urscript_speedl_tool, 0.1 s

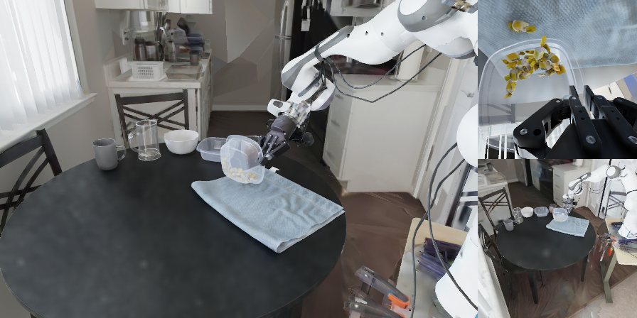R 81 413 909, -55 66 -52, 61 -11 -78, 16. Camera 550, 1 41 91, 100 -2 0

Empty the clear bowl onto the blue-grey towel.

speedl(in_tool([-0.010, 0.126, 0.040, -0.09, -0.37, 0.05]), a=5)
rq_move(254)
